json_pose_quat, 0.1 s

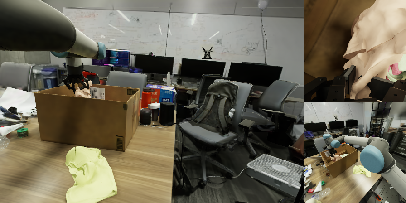R 874 89 251, 14 -1 -99, 26 -97 4, 6. Camera -26 -200 456, 95 -16 -26, -14 -99 7
{"arm": {"position": [0.874, 0.089, 0.251], "rotation": [0.013, 0.989, 0.131, 0.068], "gripper": 0.006}}

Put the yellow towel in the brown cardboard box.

{"arm": {"position": [0.873, 0.093, 0.250], "rotation": [0.015, 0.989, 0.131, 0.064], "gripper": 0.000}}
